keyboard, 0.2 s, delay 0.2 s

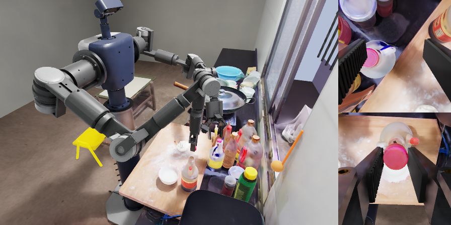R 112 597 605, 0 100 0, -34 0 -94, 26. L 246 662 736, 7 89 -45, -96 -6 -27, 60. Camera 920, 0 56 83, 100 0 0

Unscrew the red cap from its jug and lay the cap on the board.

R> x26 L> d3 r1 w3 q1 z2
